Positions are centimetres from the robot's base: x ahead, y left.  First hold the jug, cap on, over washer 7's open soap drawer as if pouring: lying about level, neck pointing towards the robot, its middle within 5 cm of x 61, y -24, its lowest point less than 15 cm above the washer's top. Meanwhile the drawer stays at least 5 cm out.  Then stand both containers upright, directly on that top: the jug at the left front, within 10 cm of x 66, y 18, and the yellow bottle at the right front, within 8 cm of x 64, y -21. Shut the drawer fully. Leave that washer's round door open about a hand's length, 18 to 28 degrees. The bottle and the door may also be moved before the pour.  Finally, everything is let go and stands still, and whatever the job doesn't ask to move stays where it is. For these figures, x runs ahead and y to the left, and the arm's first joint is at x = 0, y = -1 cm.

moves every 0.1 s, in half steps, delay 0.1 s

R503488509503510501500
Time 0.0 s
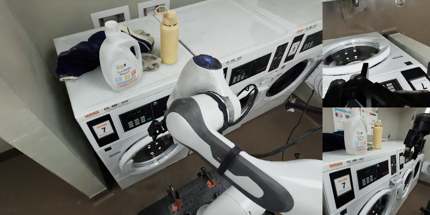C553 R505652328473596497411473464088e588596229

R507474519503520503500
R515452535507536506500
R523434549510548509500
R531414567513564512500
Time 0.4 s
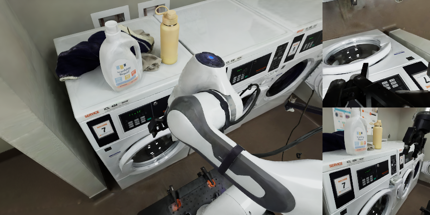C553 R506649331471596500408472472088e587596228

R536402580514576516500
R541394594513586519500
R543390604510592522500
R544392612507594525500
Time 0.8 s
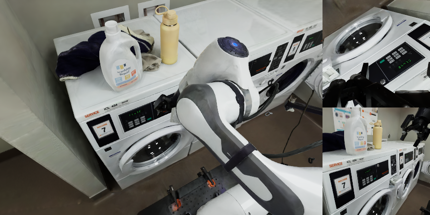C553 R512635343467593518406466505088e582597224

R540392620502596529500
R539398628497594533500
R536402636495594538500
R535406645492594541500
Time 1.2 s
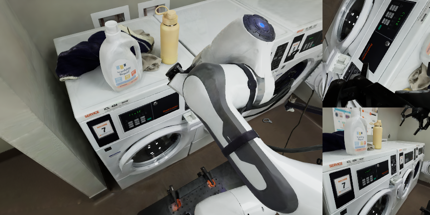C553 R520618361467586538429451550088e571594224

R533410648489594545500
R531414653486592550500
R530418655483590553500
R527424659481588558500
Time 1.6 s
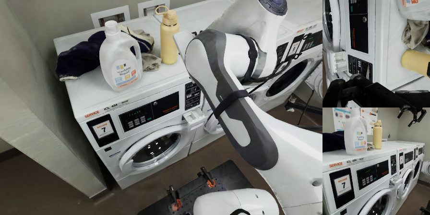C553 R525607379469582549466443575088e562588233

R524428662479588563500
R516434663477586570500
R512440664476584573500
R503448657475580576500
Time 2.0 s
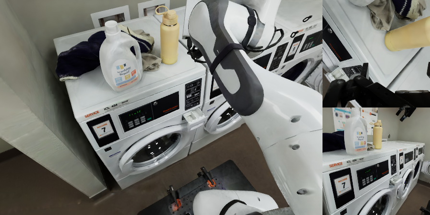C553 R530598400468577555520448583088e557582249

R499456652474576578500
R492464633477564575500
R488470617479556570500
R485476593483544558500
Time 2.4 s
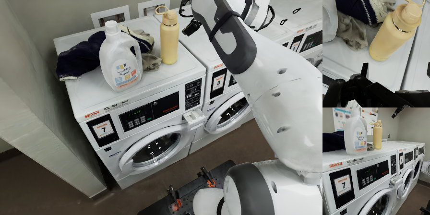C553 R530593422461570560567478570088e557580266

R485480574486536550500
R486482550491526538500
R489484534493518528500
R492486520496512518500
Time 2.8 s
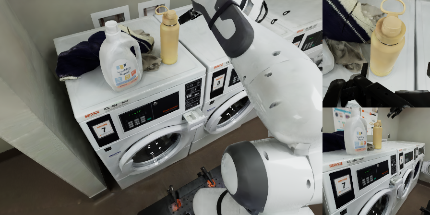C553 R529593430457567561579494561088e558579274

R496486512498508511500
R497488510501504508500
R498490507500504506500
R498490507500502506500
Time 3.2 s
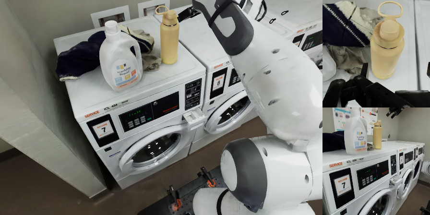C553 R528592431457566562581498559088e558580275

R498492507500502506500
R498492507
R500496504
hold
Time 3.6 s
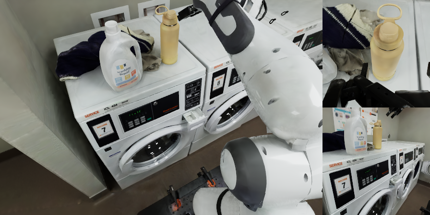C553 R528591432456565562581500558088e558580276

hold
hold
hold
hold
R492502507503500501482
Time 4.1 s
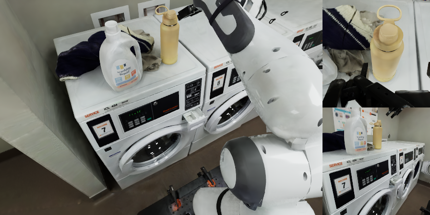C553 R528591432455564562581500558088e558580276

R485502516503500501482
R473508531505500502485
R465512543506500504495
R453516558509500507500
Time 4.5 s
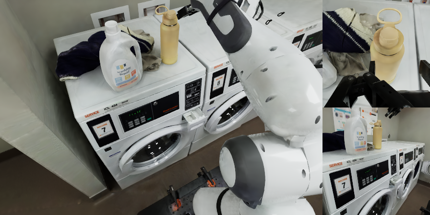C553 R526591436455562564582500558071e557580279

R443518570512500508500
R443518570512498508500
R445518565511498507500
R456514553510496505500
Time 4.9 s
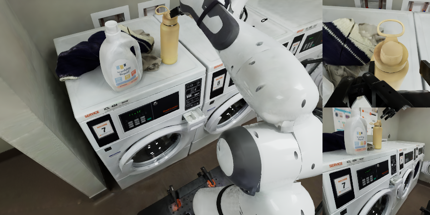C553 R519594444453558567582501557071e557581284

R465510543510496505500
R474504529507496502500
R481502518506496500500
R486498507506496498500
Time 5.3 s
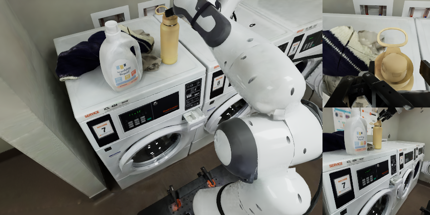C553 R515596450452554569583502556071e557582290

R488496502504496499500
R489498500503496497500
R489498500503496497500
R489500500503496497500
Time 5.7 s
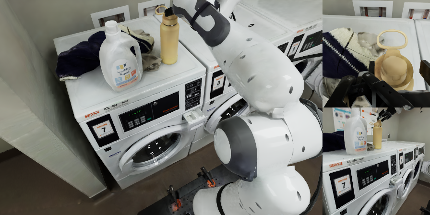C553 R515596451452553569583502556071e557582290

R491500499
hold
hold
R504500500
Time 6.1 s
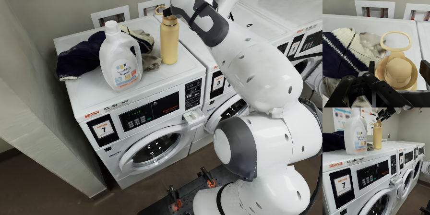C553 R513596451451553569582500558071e557582290

R504500500
hold
hold
hold
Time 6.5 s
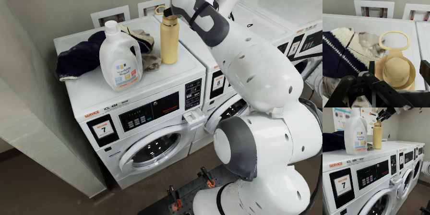C553 R514596451451553569582500558071e557582291

hold
R500500500500500500460
R500500500500500500460
R500500500500500500460
R500500500500500500460
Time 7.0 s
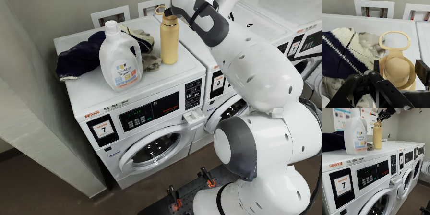C553 R514596451451553569582500558054e557582291

R500500500500500500460
R500500500500500500460
R500500500500500500461
R500500500500500500461
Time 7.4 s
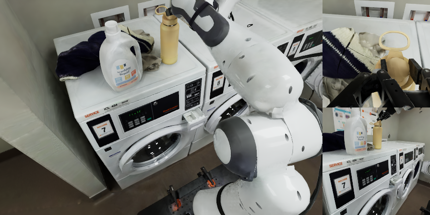C553 R514596451451553569582500558039e557582291

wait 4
R500492500
R500484500
R502466499
R504448499
R512422491
R520398486
R527396458
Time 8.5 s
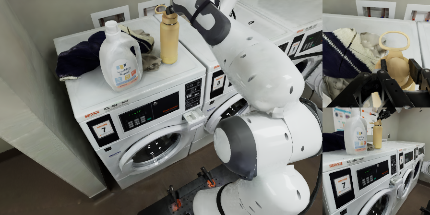C553 R514593451450554568581500559039e557582290

R532404431500506500490
R521452413500508500490
R507496404500508500490
R500534413500508500490
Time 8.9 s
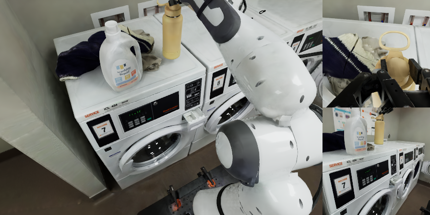C553 R516584444450553569581500559039e557581285

R497556429500506500490
R498550449503506501490
R501540463504506500490
R505520473506506500490
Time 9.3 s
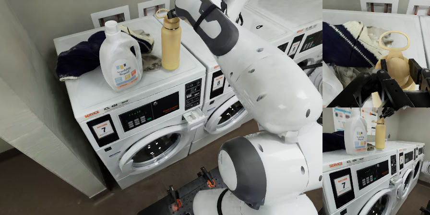C553 R515594437451555567581502558039e557580278

R506504476507504502490
R505504479
R506504481
R505504483
